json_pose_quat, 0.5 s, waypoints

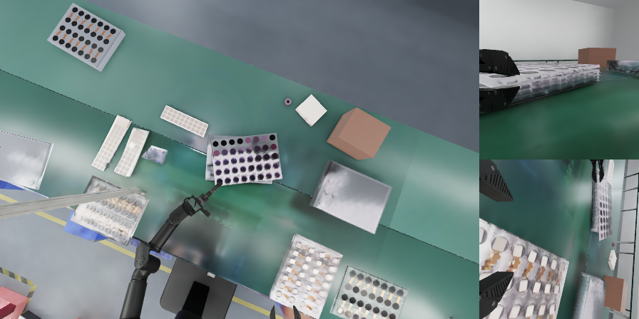R 262 -456 156, 75 30 -58, 37 -93 0, 108. L 736 149 54, 88 -42 -21, -19 9 -98, 19. Camera 844 51 1307, 7 3 -100, 38 -92 0
{"right": {"position": [0.262, -0.456, 0.156], "rotation": [0.086, -0.874, -0.170, -0.448], "gripper": 0.108}, "left": {"position": [0.736, 0.149, 0.054], "rotation": [0.336, -0.416, 0.656, -0.532], "gripper": 0.019}}

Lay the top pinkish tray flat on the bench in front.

{"left": {"position": [0.736, 0.151, 0.053], "rotation": [0.339, -0.418, 0.654, -0.532], "gripper": 0.000}}
